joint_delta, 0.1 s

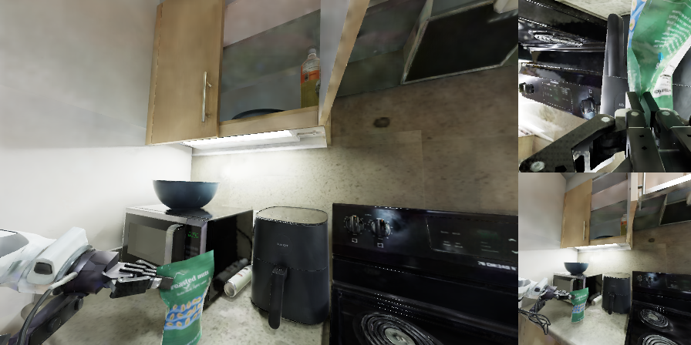R joints -26 -75 103 -166 13 144 91, 358 74 175, 62 -73 -28, 74 67 -12, 7. Camera 74 -256 398, 93 37 8, 37 -93 3

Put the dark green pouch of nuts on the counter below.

R499498502499503499498493
